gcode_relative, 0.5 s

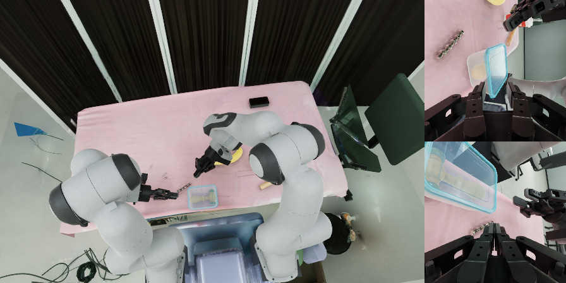R 339 67 103, -50 67 -55, 0 64 77, 1. L 246 185 101, -10 -93 -36, -10 -35 93, 32. Camera -114 18 1243, 48 -3 -88, -11 -99 -2

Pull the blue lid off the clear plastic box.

T1 G91 G1 X-0.5 Y0.1 Z-0.2 A0.0 B0.0 C0.0 S0.0
T2 G91 G1 X-4.2 Y-4.4 Z-11.7 A-2.9 B3.3 C4.1 S31.6
